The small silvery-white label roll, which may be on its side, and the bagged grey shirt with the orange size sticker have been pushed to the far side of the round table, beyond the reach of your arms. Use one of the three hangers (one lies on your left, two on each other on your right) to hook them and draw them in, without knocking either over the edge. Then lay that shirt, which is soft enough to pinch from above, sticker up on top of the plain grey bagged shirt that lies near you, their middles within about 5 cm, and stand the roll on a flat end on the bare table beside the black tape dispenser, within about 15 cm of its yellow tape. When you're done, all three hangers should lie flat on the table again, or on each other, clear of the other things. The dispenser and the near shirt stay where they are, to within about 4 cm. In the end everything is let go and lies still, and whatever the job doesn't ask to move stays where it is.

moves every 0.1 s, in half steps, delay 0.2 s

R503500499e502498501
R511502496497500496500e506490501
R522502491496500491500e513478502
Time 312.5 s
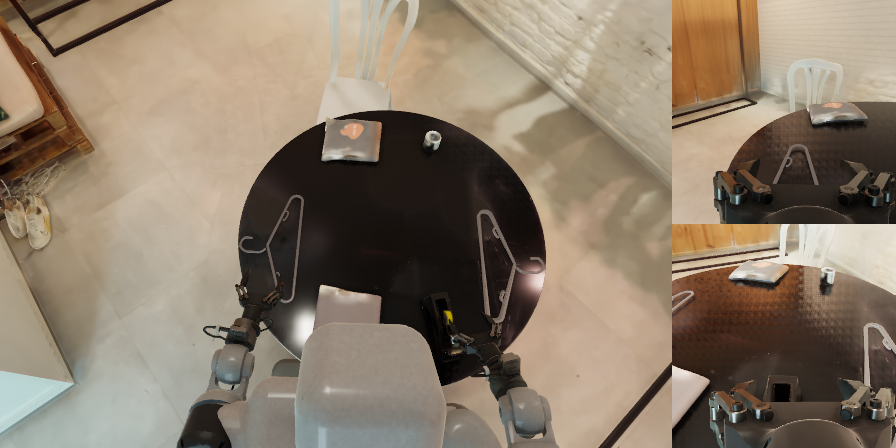C564 R586799324484557581598498520090e593732175 L451801361515527595599502484089e422779201

R535502488495498488500e521464504
R542502487494498486500e528452507
R552502486492498480500e534442513
R554498487491494478500e538434517
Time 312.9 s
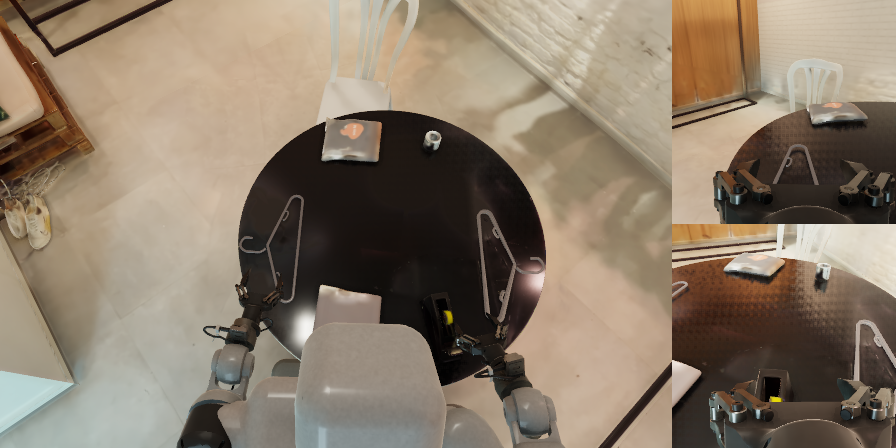C564 R591799323488560579598493520090e595727176 L451801361515527595599502484089e422779201

R556494490489492477500e544426524
R558492496490492475500e548420533
R552488504491488473500e552414544
R542488510491486473500e554414554
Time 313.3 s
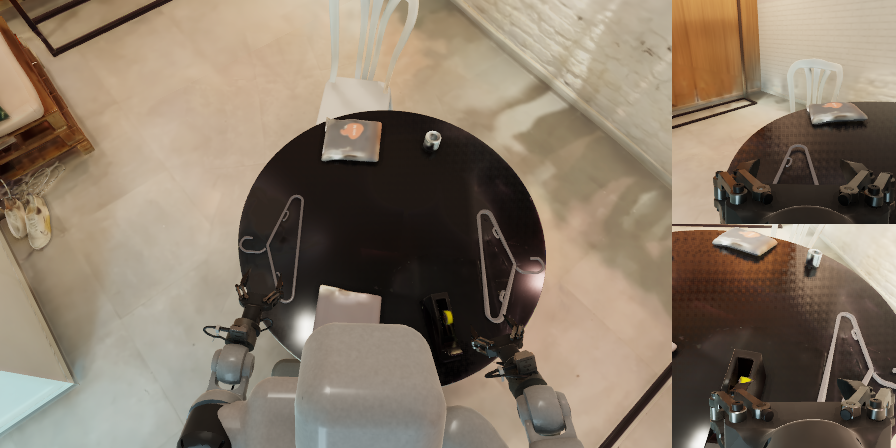C564 R602797321495565575595480524090e603714180 L451801361515527595599502484089e422779201

R531484522490484475500e556416566
R515486532491480478500e557420578
R500488545493476479500e558428589
R481494551496476482500e556436597
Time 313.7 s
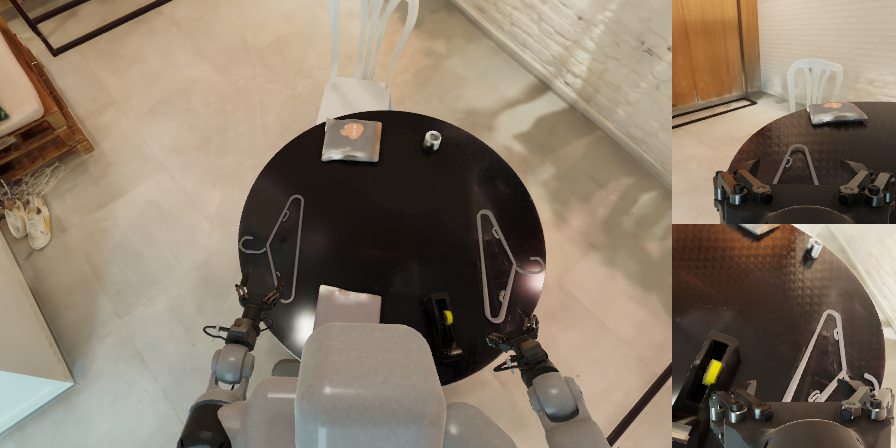C564 R610793325500570572588465534090e613698190 L451801361515527595599502484089e422779201

R459500560497474487500e555448608
R437510563497472492500e553464614
R420516565499474497500e550482619
R402522563502476505500e546498619
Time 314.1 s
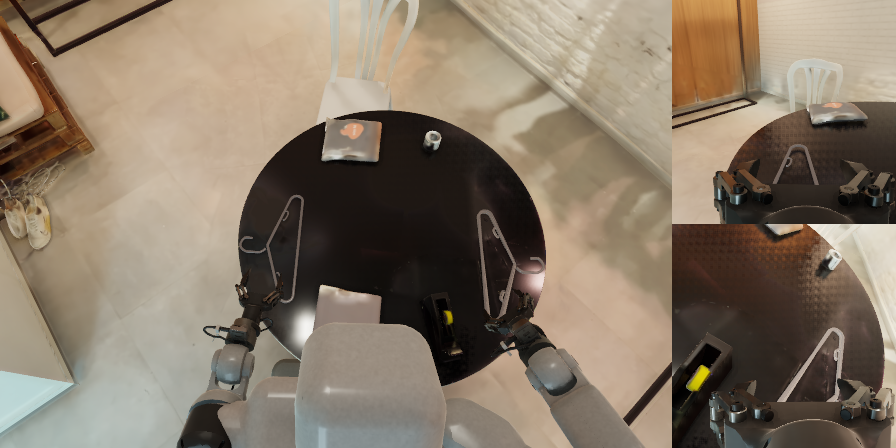C564 R606791336497571570577456547090e623687209 L451801361515527595599502484089e422779201

R386528557502476510500e542516617
R378534551502480514500e538536611
R372534546503484521500e534554602
R369534538503488526500e529568590
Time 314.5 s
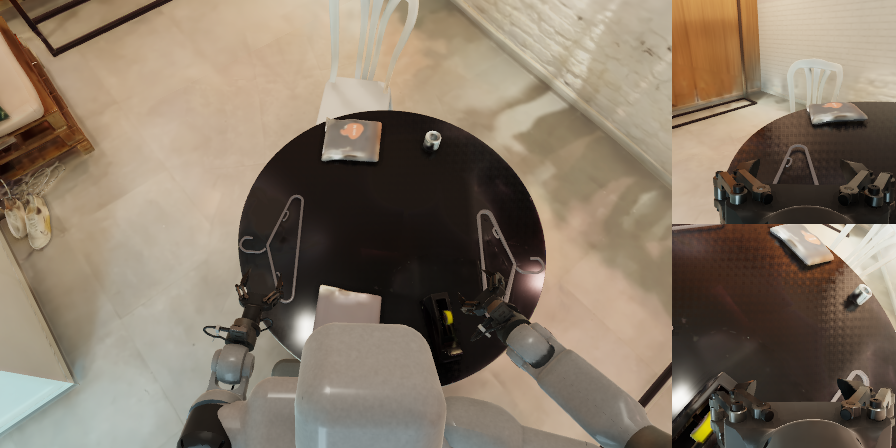C564 R588794349484569571570457558090e632687230 L451801361515527595599502484089e422779201

R377532530502496528500e523580574
R389528525502502532500e517592555
R405526520501508534500e511598537
R428524518501514534500e504600518
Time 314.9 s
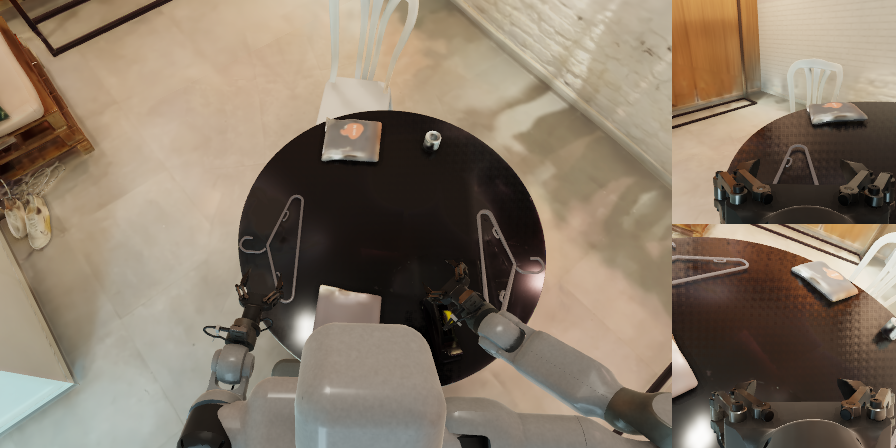C564 R565799358469563572573467560090e637700246 L451801361515527595599502484089e422779201

R449520517501520534500e500598500
R476520517498526530500e495596484
R504526511496532530500e489596459
R534542499493540528500e485592441
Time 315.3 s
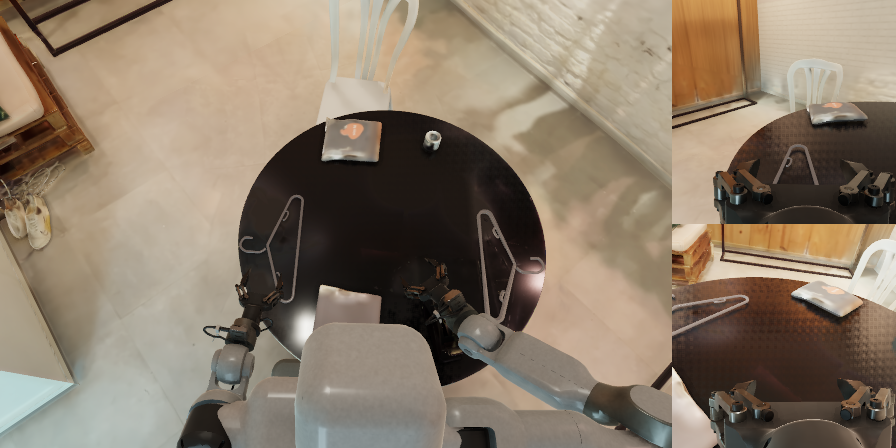C564 R553802362464554576584483551090e638717249 L451801361515527595599502484089e422779201

R560548492492542525500e481576430
R577546485492542521500e478558424
R599548476493544514500e476544419
R612550464490544511500e473532415
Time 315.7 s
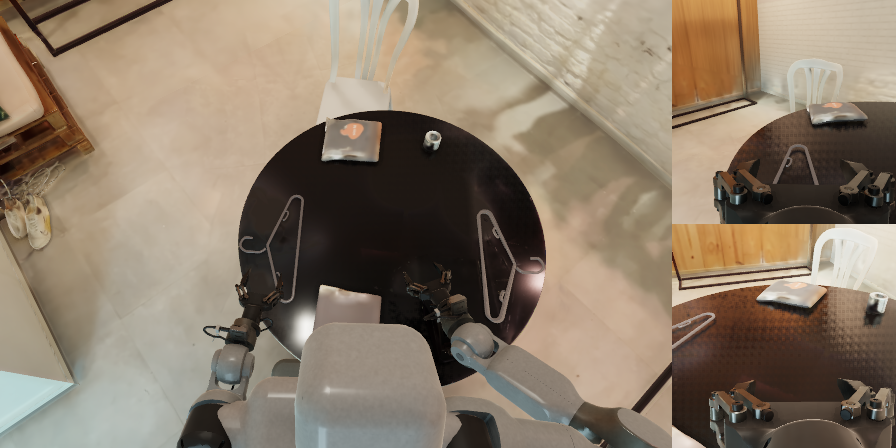C564 R561808363476551583596500528090e635732239 L451801361515527595599502484089e422779201

R623552452489544508500e471518414
R631548445489542504500e472508417
R631546434488540501500e470498420
R630538428490538497500e472492426
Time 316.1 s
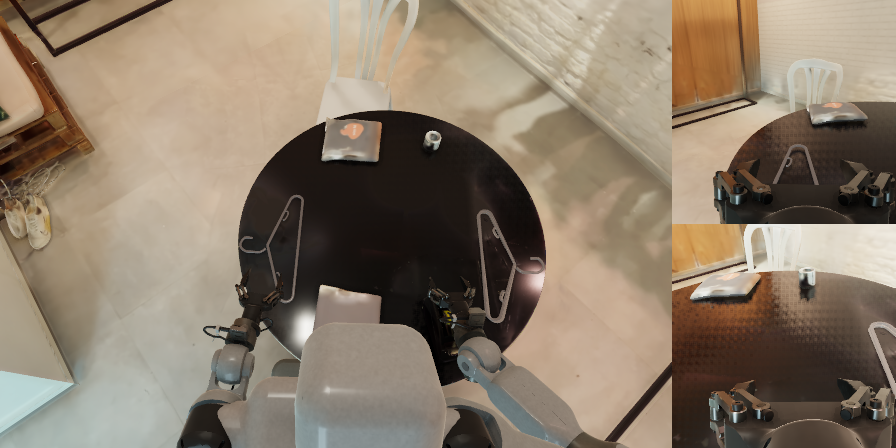C564 R583817356497554584600508498090e630738224 L451801361515527595599502484089e422779201

R623534425491536496500e473486433
R611528426491532496500e474484440
R597520430493528496500e477482448
R585514437494522495500e481482457
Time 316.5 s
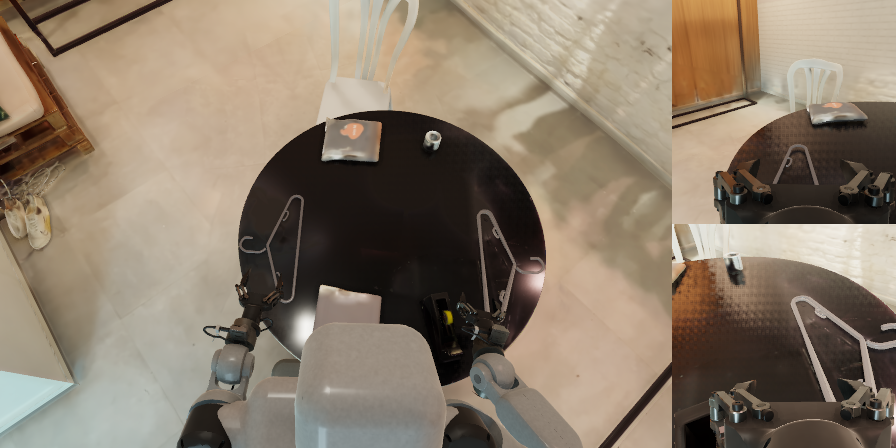C564 R607823342519559579596505473090e625737211 L451801361515527595599502484089e422779201

R569512447494518495500e483484467
R551506461496514496500e487488476
R530502477498508499500e494492486
R514502489e496494494
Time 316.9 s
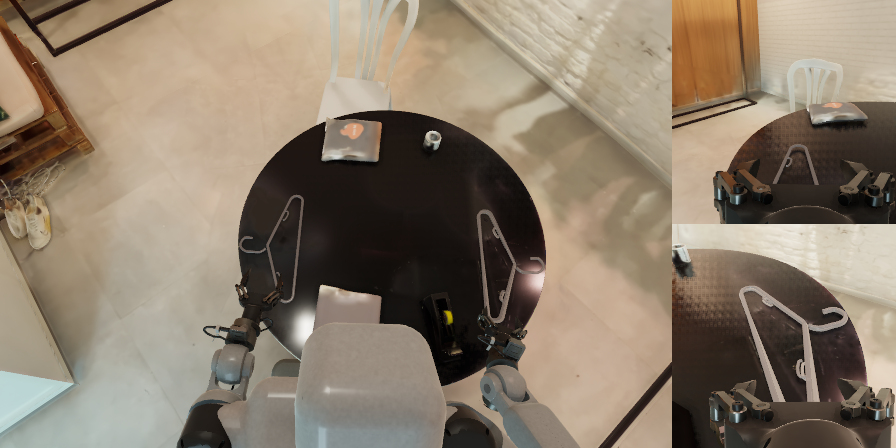C564 R621826332531561573592501460090e622734203 L451801361515527595599502484089e422779201

R506500496
hold
hold
hold
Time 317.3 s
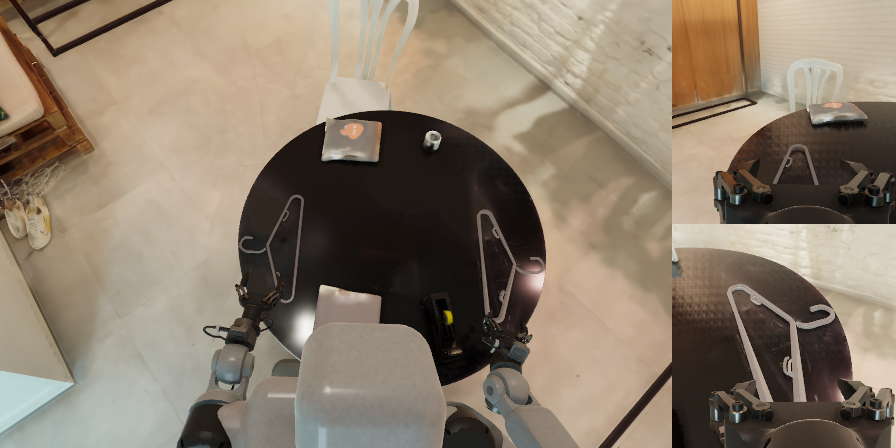C564 R624826329533561572591500458090e621733202 L451801361515527595599502484089e422779201

hold
R504520509500500500460
R510540521500498500460
R513554531499496497460
R516554535499498497470
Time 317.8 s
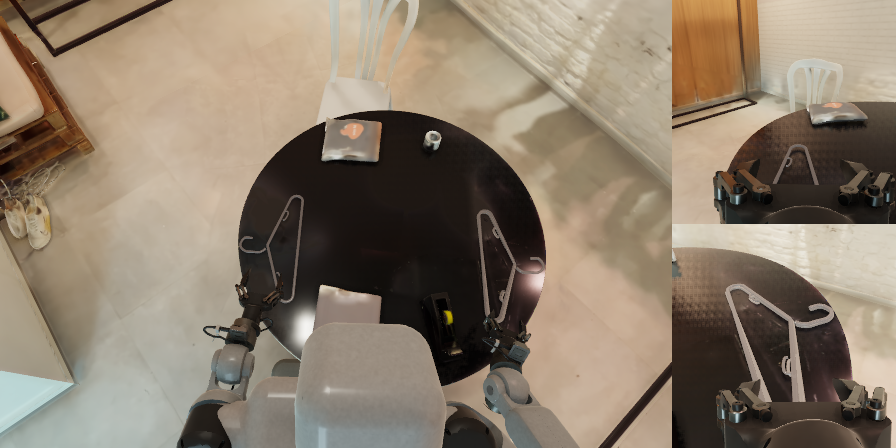C564 R625828330533561571590500457072e621734203 L451801361515527595599502484089e422779201

R511552532500498500482
R508546529500498500491
R506542519
R504536513
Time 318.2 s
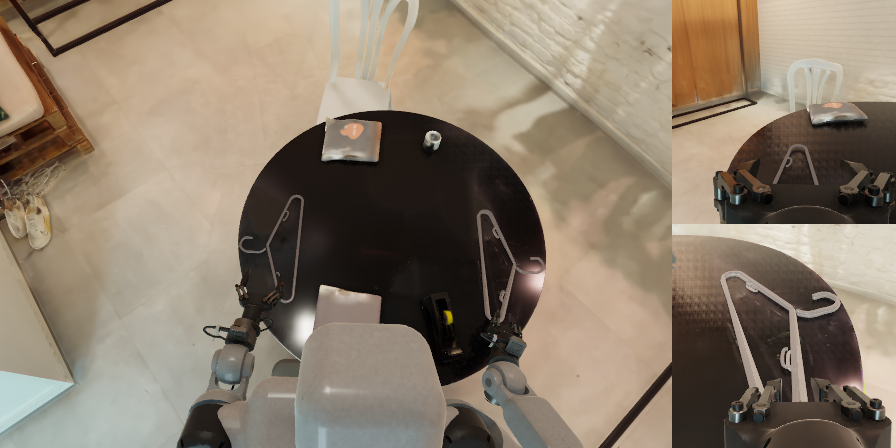C564 R627839335533562571591500459034e623740210 L451801361515527595599502484089e422779201

R501524507
R501512503
R499502502502500501468
R499502502500500500468
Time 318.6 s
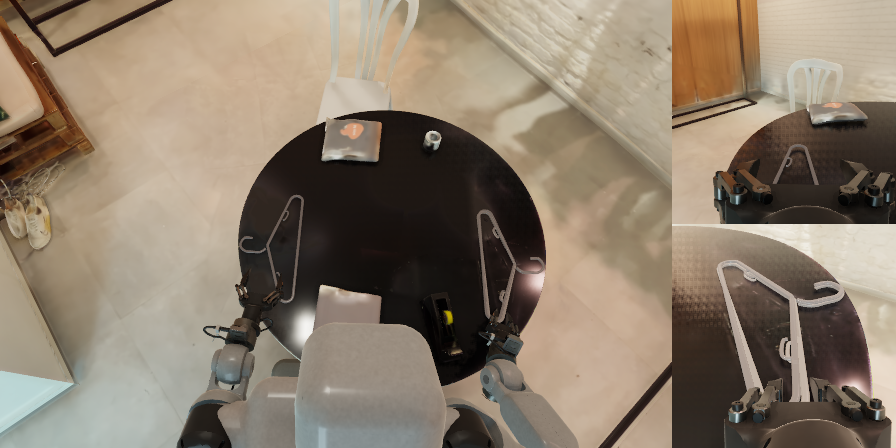C564 R628845337533562571591499459032e623745213 L451801361515527595599502484089e422779201

R500502500500500500478
R500502500500500500492
R500502500500500500492
R498502499500500500492
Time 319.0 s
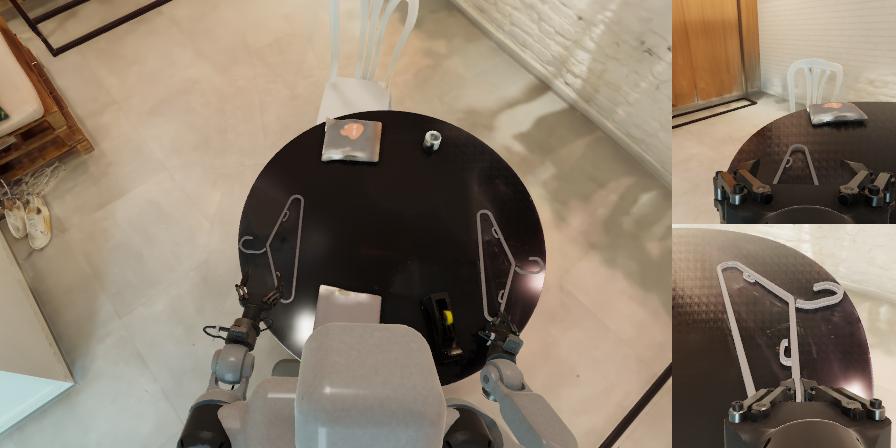C564 R628845338533562572591500459009e623745213 L451801361515527595599502484089e422779201

R498478499
R498452499
R496424516
R495412529
R491420536
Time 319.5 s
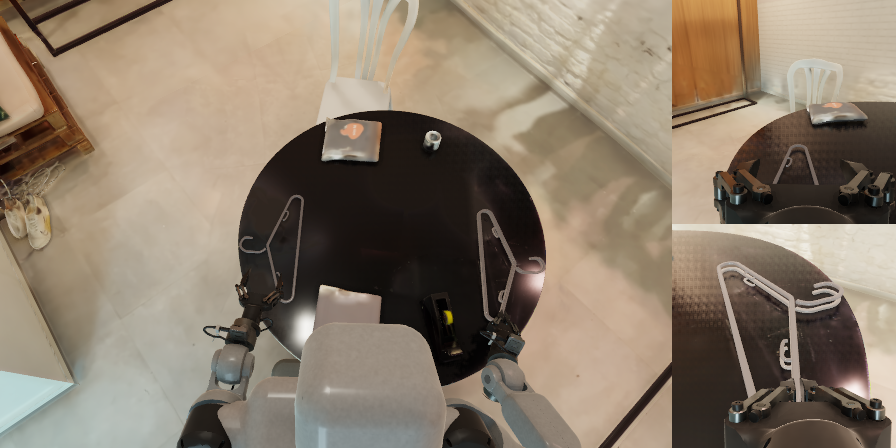C564 R628840337533562571591500458009e624742212 L451801361515527595599502484089e422779201

R490432533
R494462521
R498482513
R500494504
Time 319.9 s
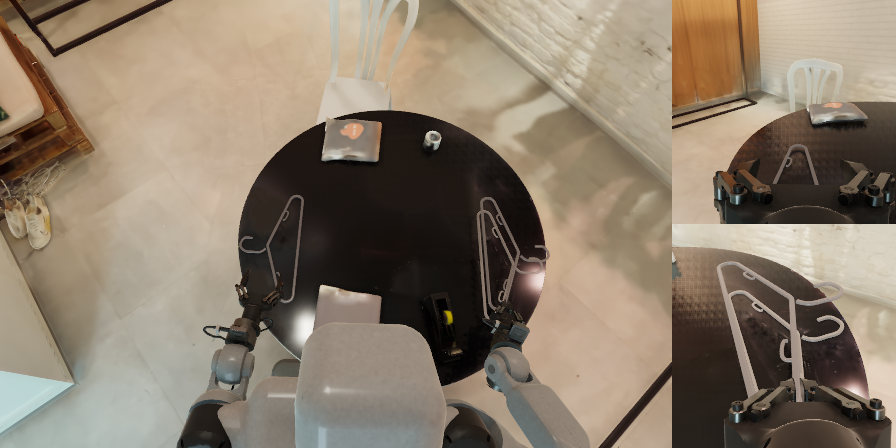C564 R626827342533562571591500459009e626738212 L451801361515527595599502484089e422779201

R501496503
R501496503
R501496503
R501496503
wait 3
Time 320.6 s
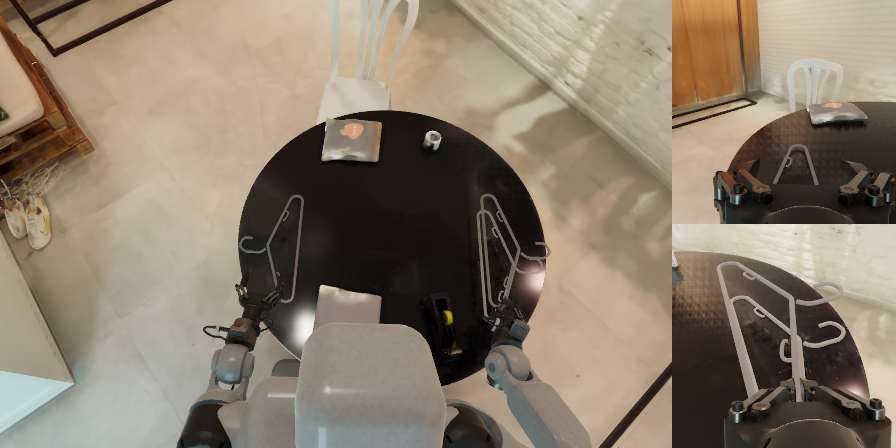C564 R626826343533562572591500459009e626738213 L451801361515527595599502484089e422779201

hold
R490498529500498500492
R482498558500496500492
R485494557
R486494560501494498492
R483498565498494499492
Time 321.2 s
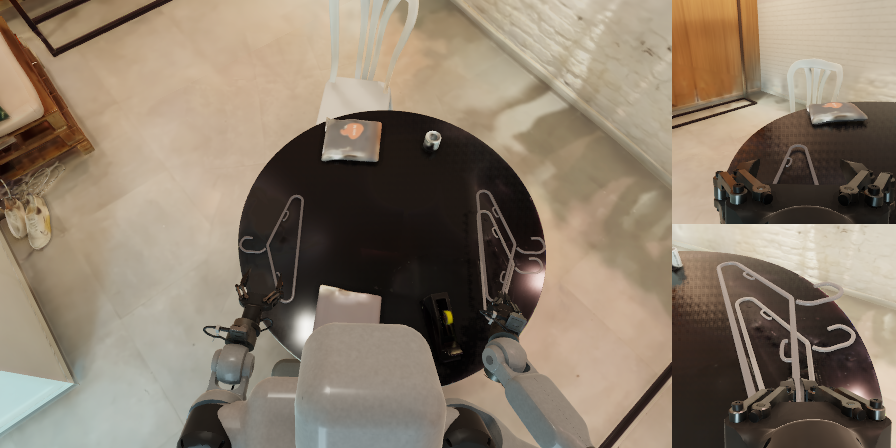C564 R624826349531562572592500460009e628739219 L451801361515527595599502484089e422779201

R483494579
R487490561503496499492
R486492560
R483498565500496500492
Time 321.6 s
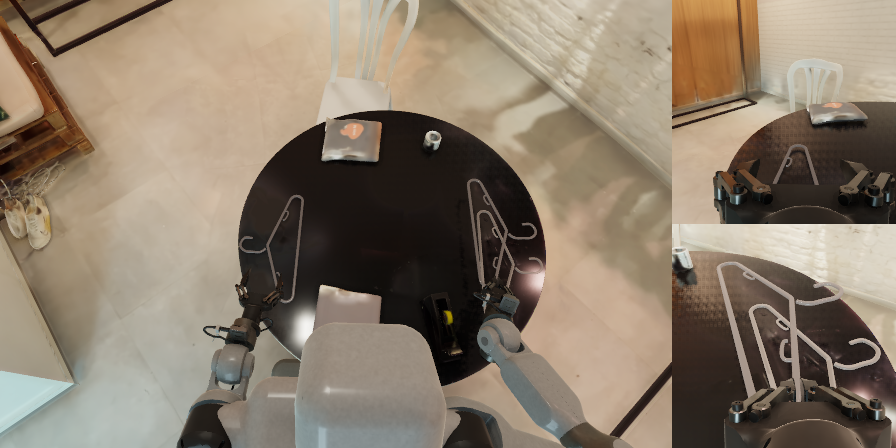C564 R621826361529562572593499463009e630744229 L451801361515527595599502484089e422779201

R480494580500496500492
R486490560
R484492559504496502492
R481498564
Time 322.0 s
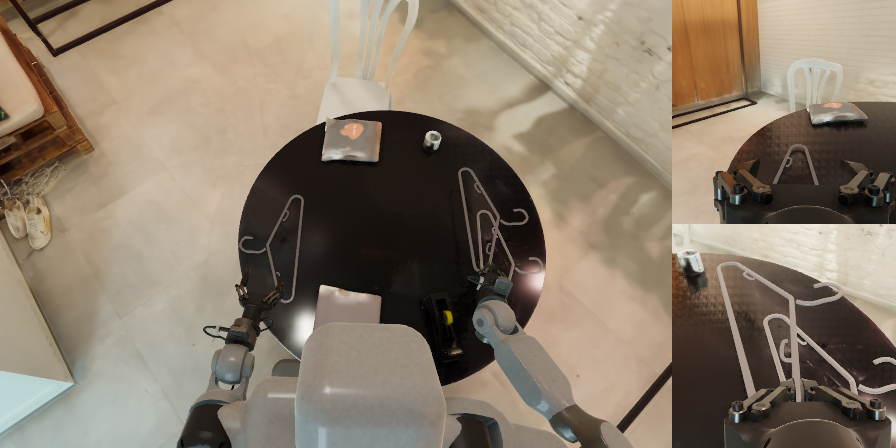C564 R618825373527563573594499466009e628751238 L451801361515527595599502484089e422779201

R480498575500496500492
R482494558
R482494558502496501492
R479498565
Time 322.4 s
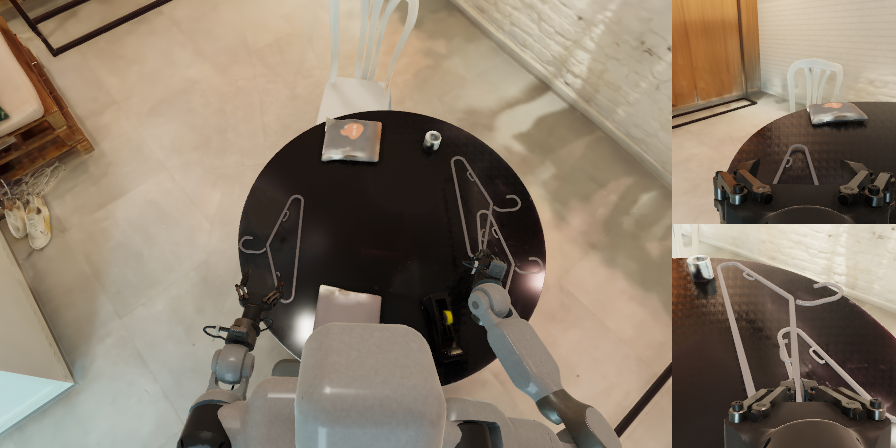C564 R615825384525563573595498469009e624759246 L451801361515527595599502484089e422779201

R475498577501496503492
R478496558e488510550
R480496557502496501492e491504554
R483496565
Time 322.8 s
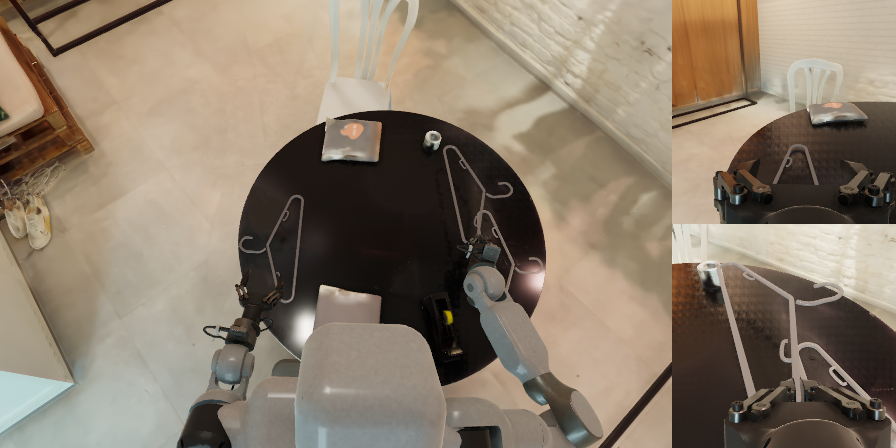C564 R612825396523563574596499471009e620765255 L451801361515527595599502484089e422779201

R479494577500496500492
R479496556
R479496556500496500492e489494553
R477498564500494500492e487492563
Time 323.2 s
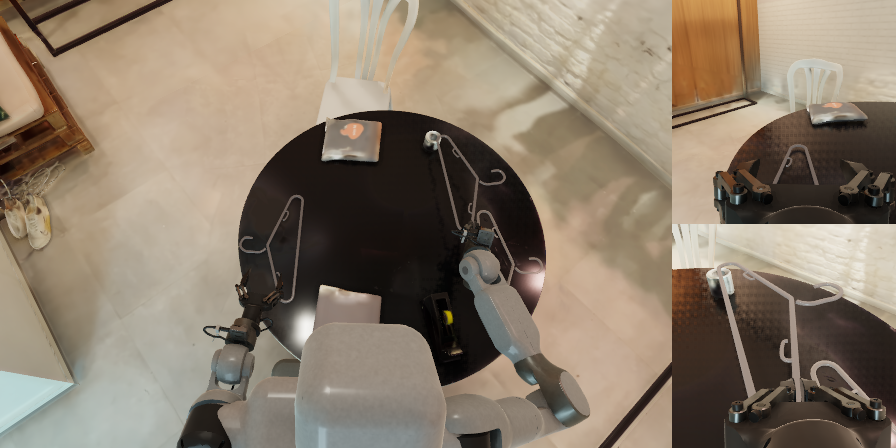C564 R609824408521563575596498474009e617767266 L451801361515527595599502484089e422779201

R475494577
R483494556500498500492
R476498557499496502492e484490555
R476498566500494500492e481484564
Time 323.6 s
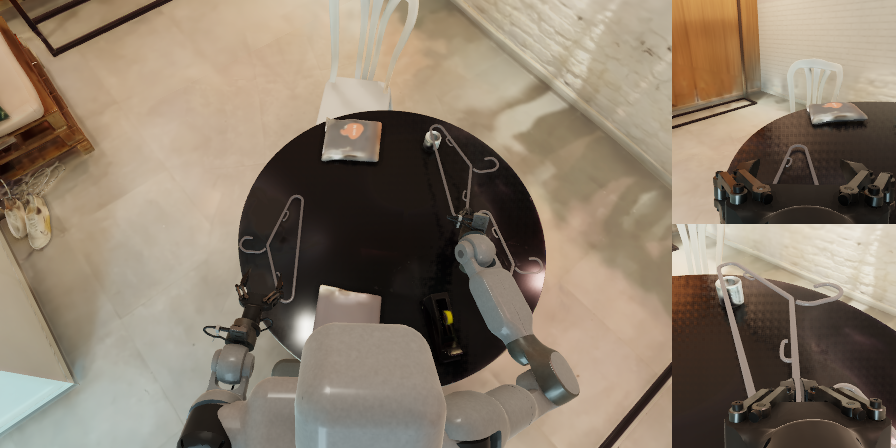C564 R606824419519563575597498476009e614766276 L451801361515527595599502484089e422779201

R477492578500494500492
R481492555
R479494556500496500492
R479500561
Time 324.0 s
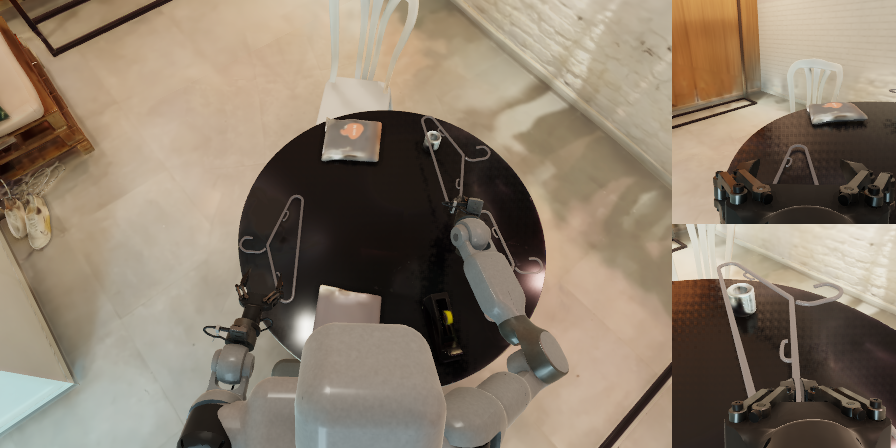C564 R602824431517564575598499479009e610765287 L451801361515527595599502484089e422779201

R477496564500496500492e471478562
R477496555e478474554
R487496534
R488496528500498500492
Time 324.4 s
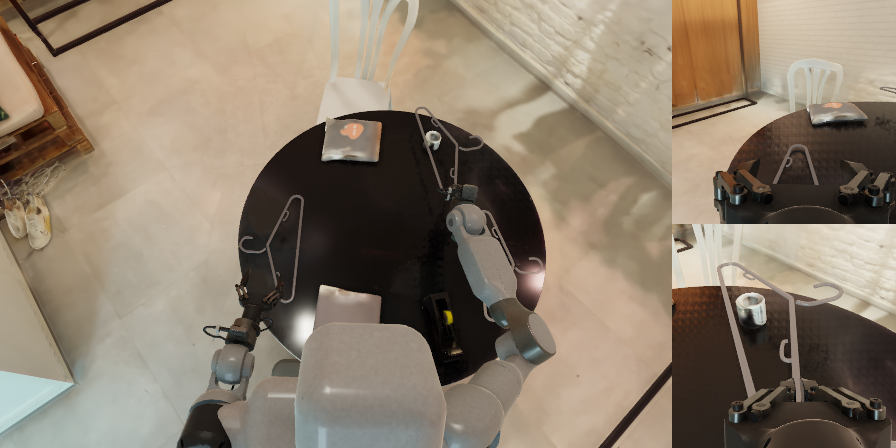C564 R599824442515564575598499482009e604763297 L451801361515527595599502484089e422779201

R487498527
R488498528500498500492
R487498522e490482524
R489498517e496480521
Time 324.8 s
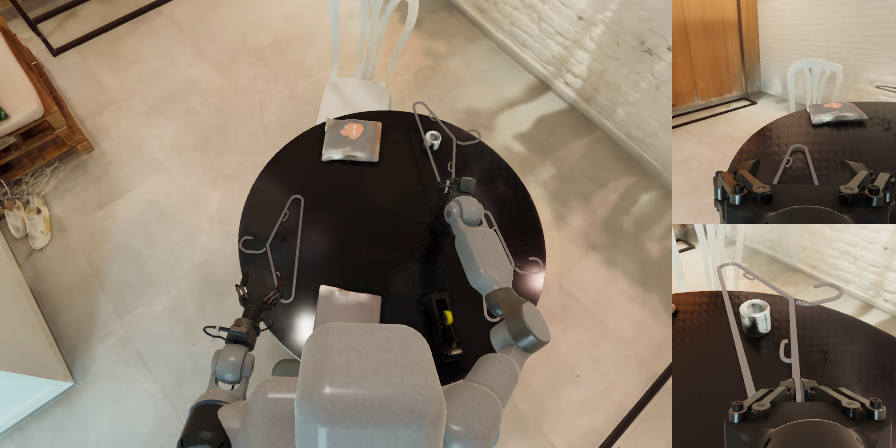C564 R598823447514564576598499483009e602760302 L451801361515527595599502484089e422779201

R495496515499498497492
R496496516
R492498516
R490500515500498500492
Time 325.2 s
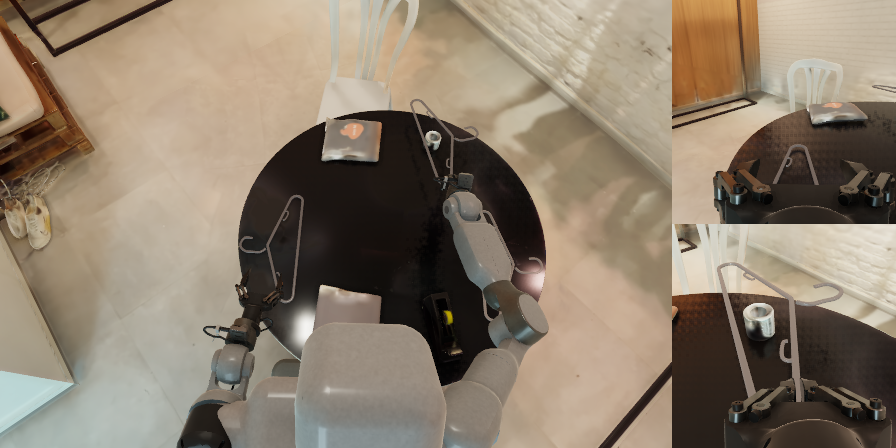C564 R597823450514564576599498483009e600758306 L451801361515527595599502484089e422779201

R493500510
R496498504
R496498503e503490504
R495498502
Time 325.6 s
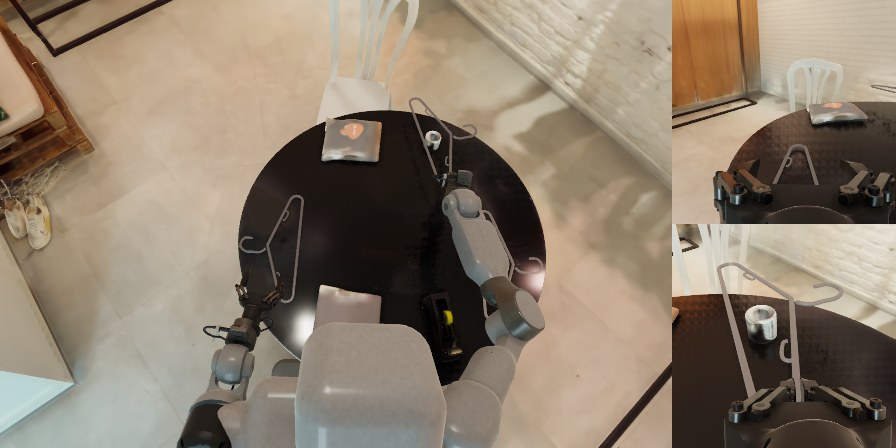C564 R596823452513564575599498484009e599757308 L451801361515527595599502484089e422779201

hold
R504498502
hold
hold
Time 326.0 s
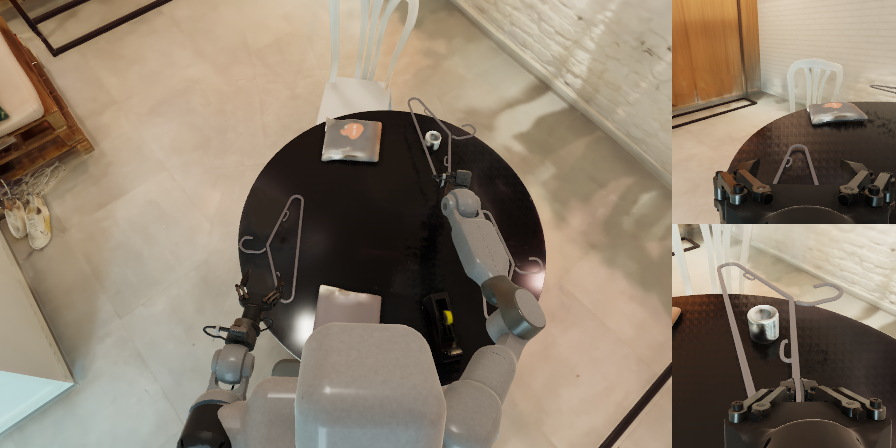C564 R596823453513564576599498484009e599756308 L451801361515527595599502484089e422779201

hold
hold
hold
hold
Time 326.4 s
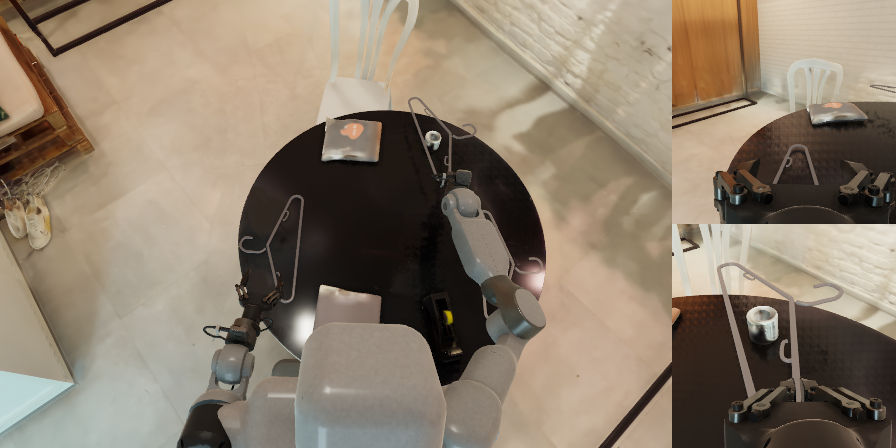C564 R596823453513564576599498484009e599756309 L451801361515527595599502484089e422779201

hold
R504518515498498499492
R508538529496498500492
R505554521494500499492
R496560509495502497492
R477558502496498498492
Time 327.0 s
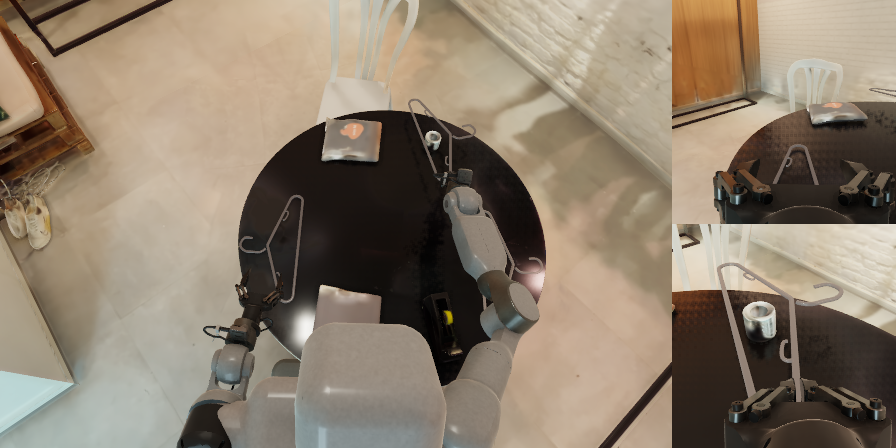C564 R598828456513565575599498485009e595755312 L451801361515527595599502484089e422779201

R460552500496494500492
R439530501496490500492
R425512503498488499492
R415500509500486500492
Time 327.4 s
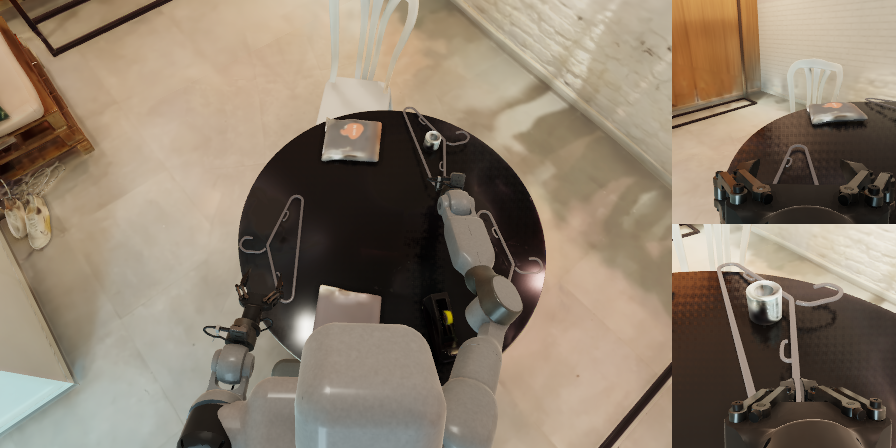C564 R594837457512567573599497487009e587756316 L451801361515527595599502484089e422779201

R417502510500486500492
R425502516500486500492
R432500524500488500492
R435498528500488500492
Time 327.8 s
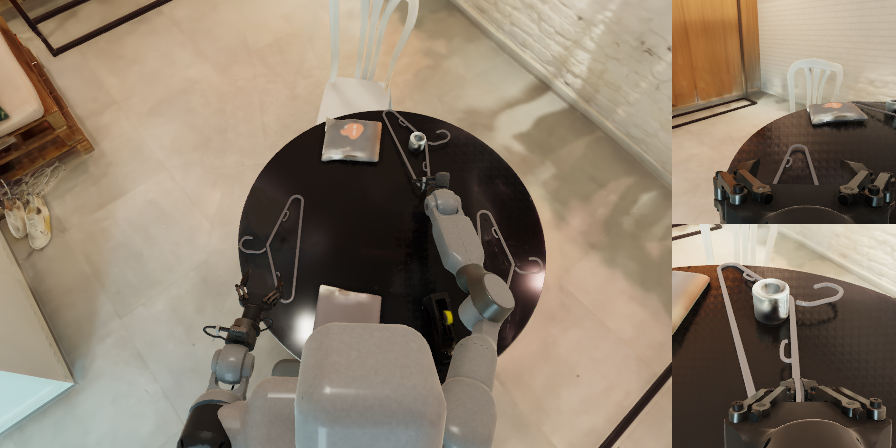C564 R580838458506567574600496495009e583757318 L451801361515527595599502484089e422779201

R428498527500486500492
R425498516500480500492
R425500507500478500492
R429500498500476500492
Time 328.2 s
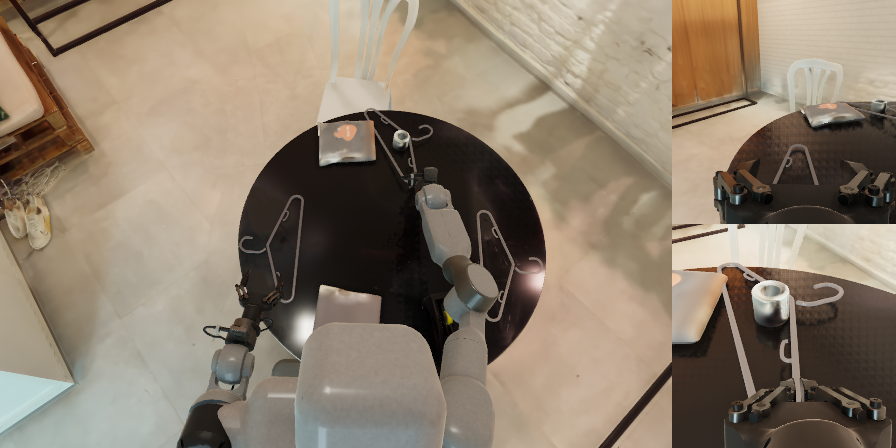C564 R568838463499567574600497505009e575754322 L451801361515527595599502484089e422779201

R432502493500474500492
R455500496500484500492
R464500496500488500492
R460500496500486500492
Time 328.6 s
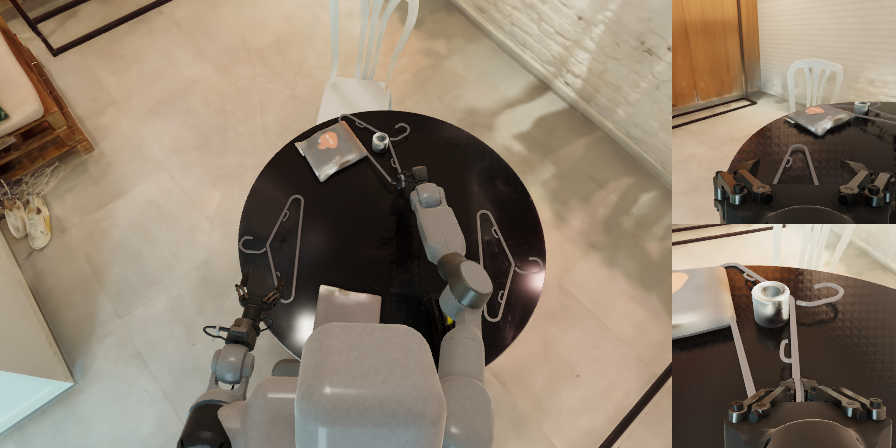C564 R556838463487567573598497520009e572753324 L451801361515527595599502484089e422779201

R456500494500484500492
R466500496500488500492
R475500496500490500492
R477500497500492500492
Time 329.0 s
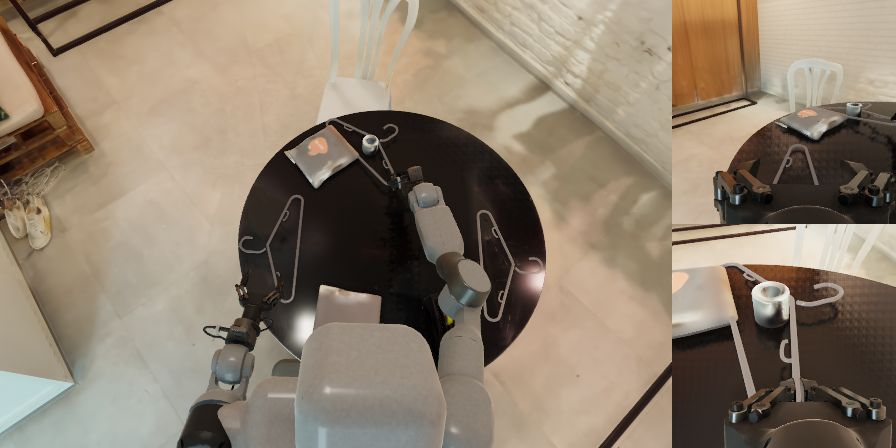C564 R549838462480567571596497529009e571753324 L451801361515527595599502484089e422779201

R477500497500492500492
R479500498500494500492
R481500497500494500492
R481500497500494500492
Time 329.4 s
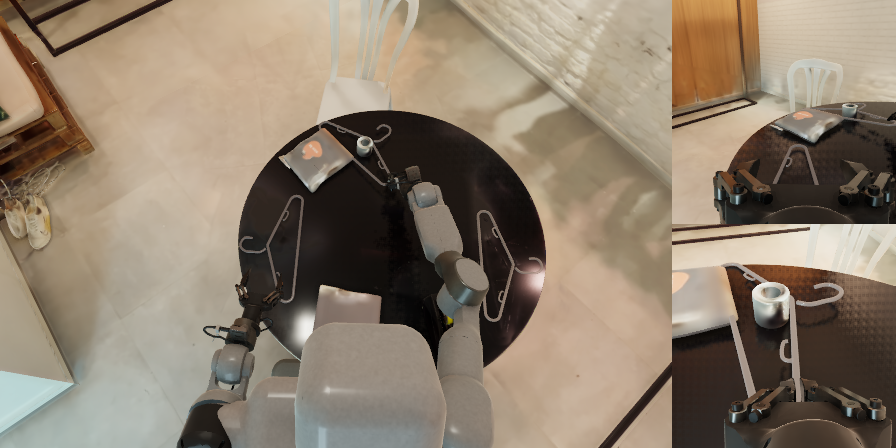C564 R546838462477567570594497534009e570752325 L451801361515527595599502484089e422779201

R481502497498494499492
R483502498
R487500498
R492500498
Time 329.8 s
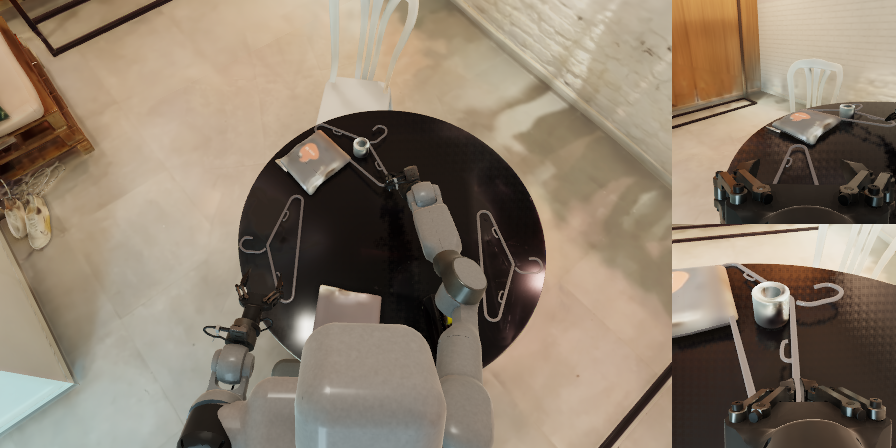C564 R544838462475567569593497537009e569752325 L451801361515527595599502484089e422779201

R495502497
R498502499
hold
hold
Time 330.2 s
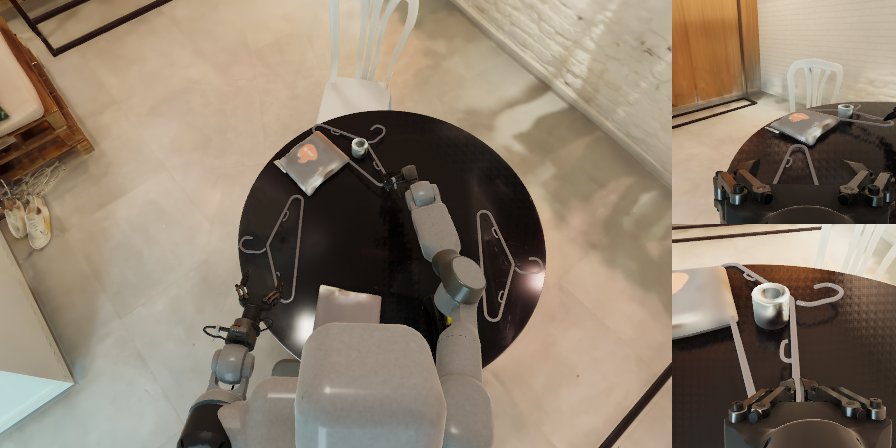C564 R543838462474568569593497537009e569752325 L451801361515527595599502484089e422779201

hold
hold
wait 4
R511500492500492500492
R522500487500484500492
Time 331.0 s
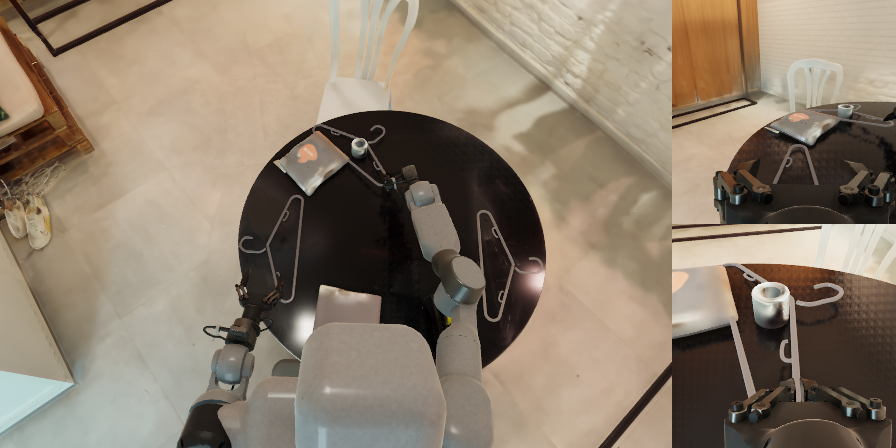C564 R543838462474568569593497537009e569752325 L451801361515527595599502484089e422779201

R549500482501484498492
R569500483501488498492
R580502479
R585502478
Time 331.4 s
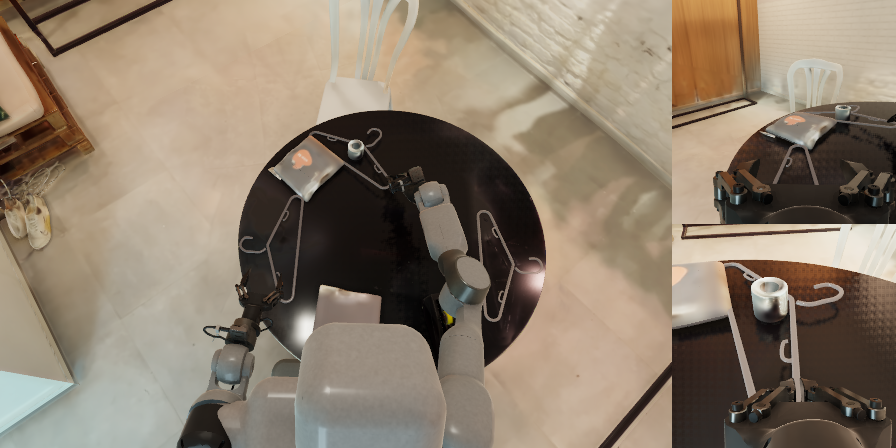C564 R546838459467567566588497547009e573751325 L451801361515527595599502484089e422779201

R561502481502504501492
R562504479
R565504477
R560502483
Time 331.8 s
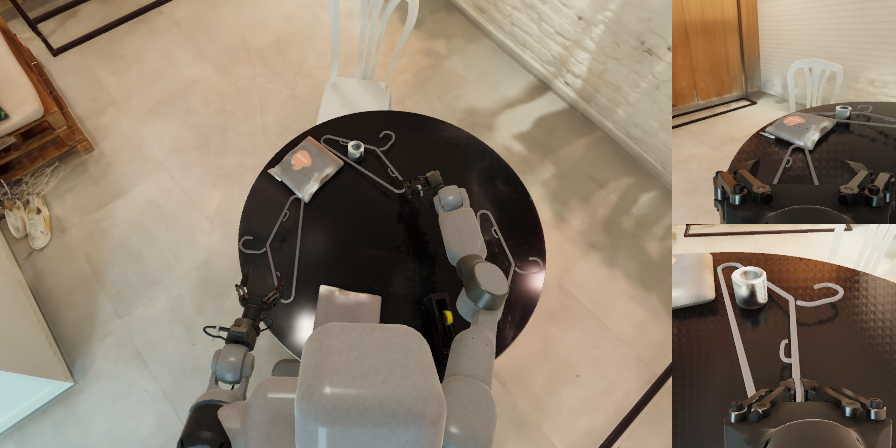C564 R558838455466567566587497548009e582751321 L451801361515527595599502484089e422779201

R563502482
R562500479
R557500484
R564502483
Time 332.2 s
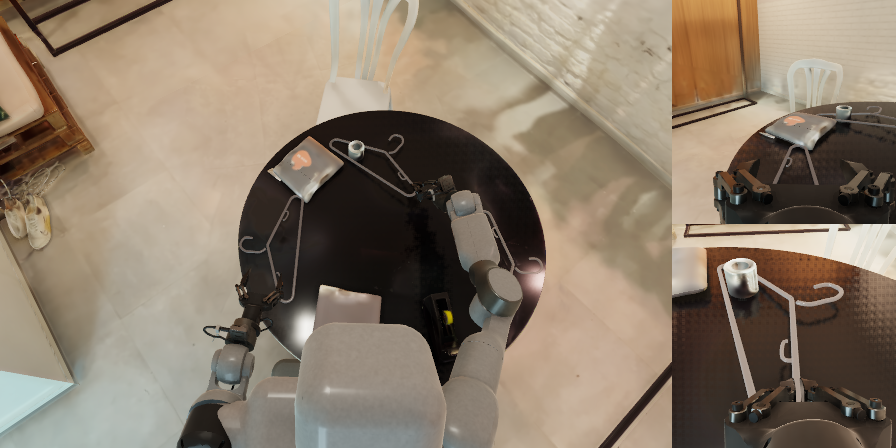C564 R567839452466567566587497549009e589751318 L451801361515527595599502484089e422779201

R564500479
R558500482
R564500480502504501492
R562500475
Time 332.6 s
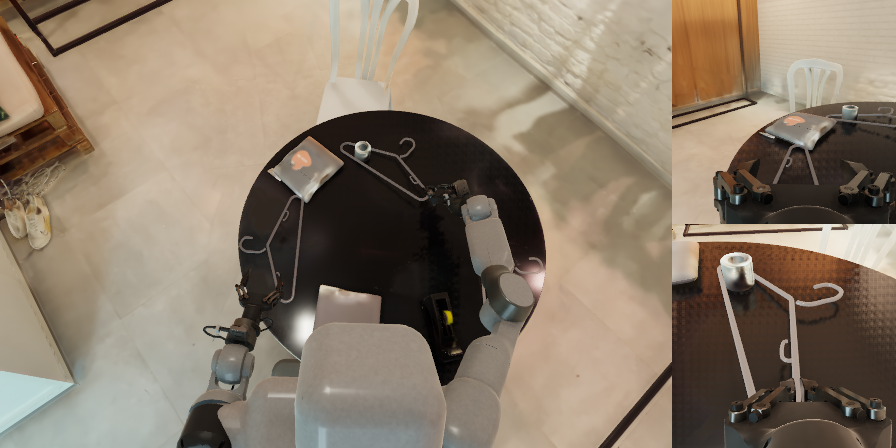C564 R578839448466567566588497548009e595751315 L451801361515527595599502484089e422779201

R557504479
R553504466
R545502451
R542504456
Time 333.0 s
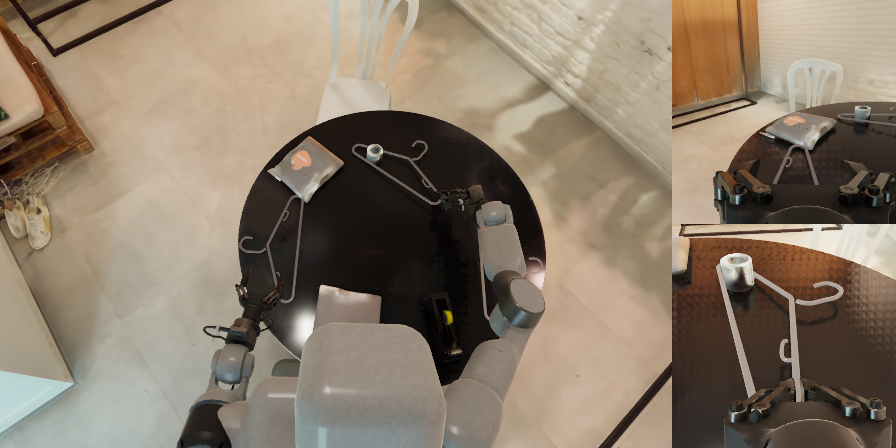C564 R587839444466566567588497548009e600751311 L451801361515527595599502484089e422779201

R532504449502504501492e552508441
R510502436e558510424
R507506436
R510506436501500503492
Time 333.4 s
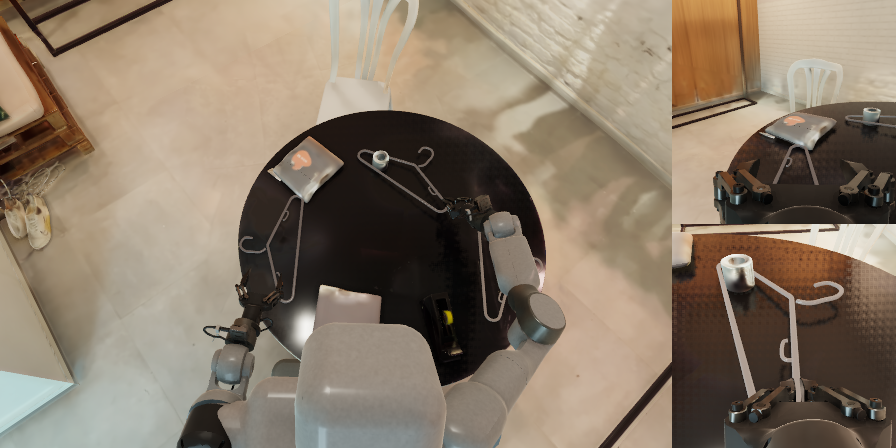C564 R591839435466565567588497547009e609751301 L451801361515527595599502484089e422779201

R503504432
R504504439
R502504438
R501502431502502501492
